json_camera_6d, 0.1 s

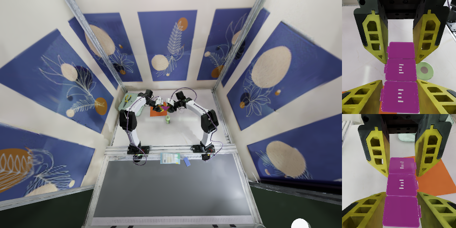R -33 -54 926, -80 26 54, 7 -85 51, 40. L -76 -57 930, 82 34 46, -7 86 -51, 41. Camera 942, -2 -50 -86
{"right": {"position": [-0.033, -0.054, 0.926], "rotation": [-0.598, -0.449, -0.664, 0.070, -0.854, 0.515], "gripper": 0.040}, "left": {"position": [-0.076, -0.057, 0.930], "rotation": [0.562, -0.393, -0.727, -0.065, 0.856, -0.513], "gripper": 0.041}}

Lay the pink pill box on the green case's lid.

{"right": {"position": [-0.033, -0.054, 0.926], "rotation": [-0.598, -0.449, -0.664, 0.070, -0.854, 0.515], "gripper": 0.062}, "left": {"position": [-0.076, -0.057, 0.930], "rotation": [0.562, -0.393, -0.727, -0.065, 0.856, -0.513], "gripper": 0.000}}
